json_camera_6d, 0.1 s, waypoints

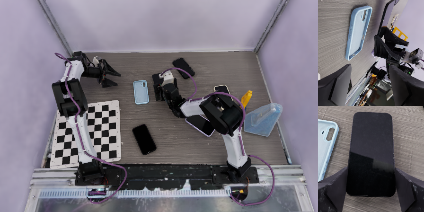R 23 -92 1090, -28 -60 75, 95 -28 13, 72. L -223 -143 1059, 83 1 56, 40 -70 -59, 60. Camera 953, -2 -48 -87
{"right": {"position": [0.023, -0.092, 1.090], "rotation": [-0.133, -0.753, -0.645, 0.951, -0.280, 0.130], "gripper": 0.072}, "left": {"position": [-0.223, -0.143, 1.059], "rotation": [-0.383, -0.712, 0.589, 0.403, -0.702, -0.587], "gripper": 0.060}}

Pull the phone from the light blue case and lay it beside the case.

{"right": {"position": [0.024, -0.089, 1.092], "rotation": [-0.133, -0.757, -0.640, 0.955, -0.271, 0.123], "gripper": 0.058}, "left": {"position": [-0.224, -0.142, 1.061], "rotation": [-0.387, -0.705, 0.594, 0.401, -0.709, -0.580], "gripper": 0.060}}
